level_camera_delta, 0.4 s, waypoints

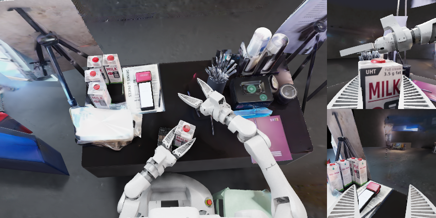R 111 1069 586, -64 24 73, 76 0 66, 108. L 89 1123 379, 67 -1 74, 74 0 -67, 83. Camera 1324, -1 91 41, 100 1 0

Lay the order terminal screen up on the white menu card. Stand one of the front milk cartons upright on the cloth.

R530483488505493504502 L543517494501503500460
